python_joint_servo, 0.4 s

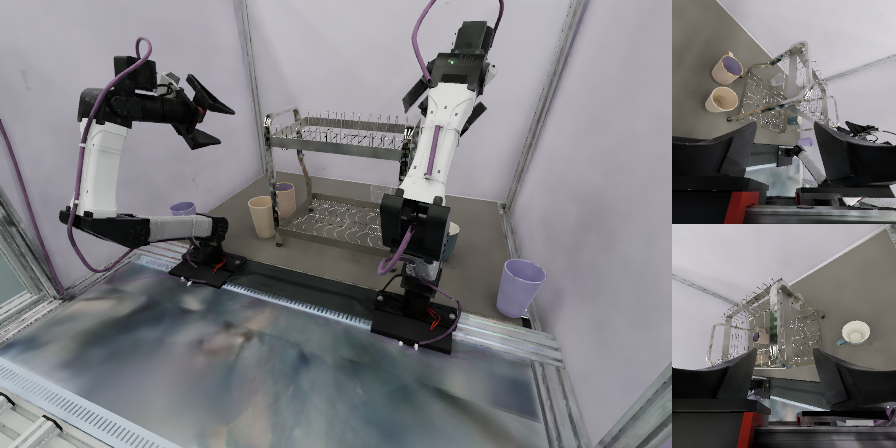R joints -8 48 97 -71 -21 31, 170 -252 429, 90 24 -36, -3 -80 -60, 92. L joints -3 26 88 -76 12 -53, 68 241 405, 94 -25 -25, 6 -59 80, 92. Camera -578 -304 584, 81 29 -51, 34 -94 0
right.servo_j([-0.140, 0.838, 1.699, -1.247, -0.366, 0.543])
right.gripper.move(0.092)
left.servo_j([-0.049, 0.456, 1.536, -1.324, 0.203, -0.930])
left.gripper.move(0.092)

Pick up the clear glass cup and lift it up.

right.servo_j([-0.378, 1.005, 1.742, -1.069, -0.755, 0.327])
